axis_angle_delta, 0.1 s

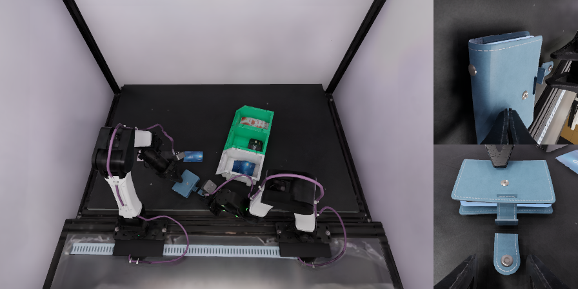R 141 66 21, 44 73 -52, 86 -51 0, 36. L 202 177 31, -37 -67 -65, -31 -57 76, 0. Camera -182 -3 965, 51 3 -86, 2 -100 -2

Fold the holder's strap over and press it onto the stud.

right position: 0.1 0.1 -0.5; rotation: 0.78 -0.61 -0.11 0.5; gripper: 3.6
left position: -0.5 0.3 -0.7; rotation: 0.39 0.15 -0.91 0.9
